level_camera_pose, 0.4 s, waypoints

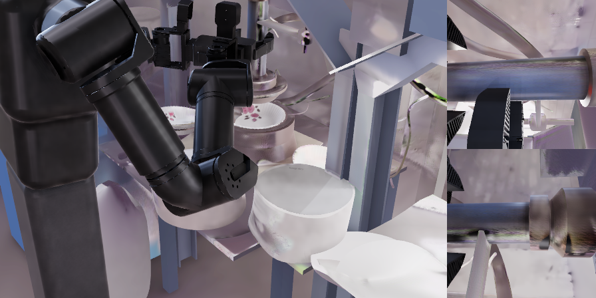R 76 469 1368, 38 1 93, 93 0 -38, 70. L 67 526 1385, 97 2 -23, -23 3 -97, 70. Camera 722, 0 50 87, 100 0 0
R519617592538501593593500462070 L517631596597502477477503403070

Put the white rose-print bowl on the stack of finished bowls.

R513619576538500593593500462071 L503633599595512471469521407072
